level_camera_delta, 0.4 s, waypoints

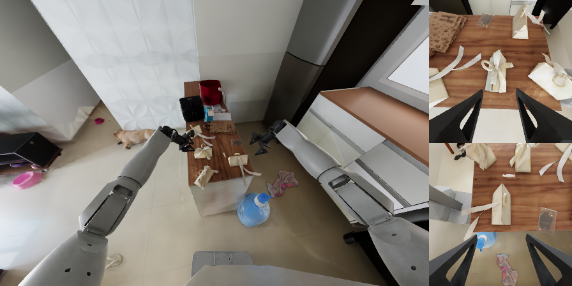R 255 656 528, -57 82 -9, -16 -1 99, 89. L -150 664 552, 64 76 13, 20 0 -98, 62. Base. Camera 787, 0 75 66, 100 0 0

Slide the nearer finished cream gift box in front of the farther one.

R502497495499499500501 L507490473503488498502 B500500500
